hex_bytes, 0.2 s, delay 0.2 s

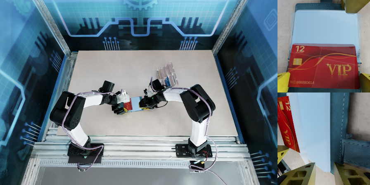R 10 934 423, -68 73 -9, 72 69 10, 22. L -103 930 443, 62 77 12, 18 2 -98, 84. Camera 953, -1 87 50, 100 1 0

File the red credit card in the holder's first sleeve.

7FB7FF7FF800800800C3D8378037AD7F97F37F636E
